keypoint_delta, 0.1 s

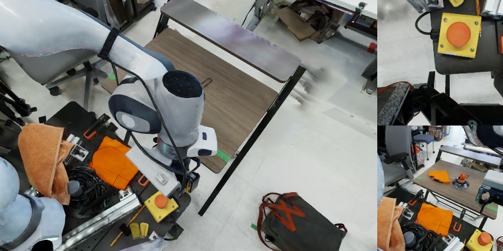R -34 668 165, -8 97 -25, -72 11 69, 77. Camera 850, 1 89 45, 100 -1 0

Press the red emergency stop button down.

R478477468514505512490499498
